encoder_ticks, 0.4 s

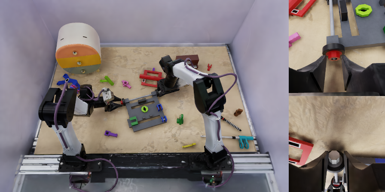R joints 24 126 95 -55 -2 97, 385 -89 23, 5 6 -100, -95 -29 -6, 29. L joints -3 108 31 40 67 41, 320 140 32, 26 -94 -24, -97 -24 -9, 30. Camera -162 13 966, 49 -1 -87, -1 -100 0
2323,3479,3130,1425,2027,3152,29,2014,3280,2397,2508,2810,2514,30

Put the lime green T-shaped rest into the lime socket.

2325,3479,3137,1422,2042,3156,29,2012,3281,2394,2516,2807,2508,29
